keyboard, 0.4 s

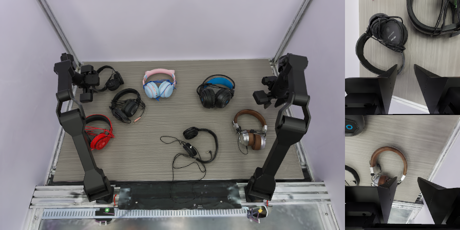R 423 821 524, 0 99 -12, 99 2 16, 45. L -417 894 691, 28 91 31, 5 31 -95, 37. Camera 960, -2 86 51, 100 2 0

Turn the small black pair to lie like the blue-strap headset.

R> x1 L> a6 r18 s7
